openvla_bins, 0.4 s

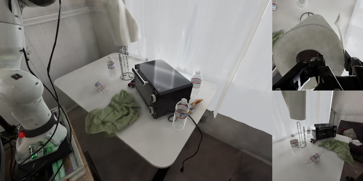R -130 -563 811, 16 66 73, 46 -70 54, 37. Camera 635, -7 -78 -62

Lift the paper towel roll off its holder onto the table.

101 126 127 124 116 118 1
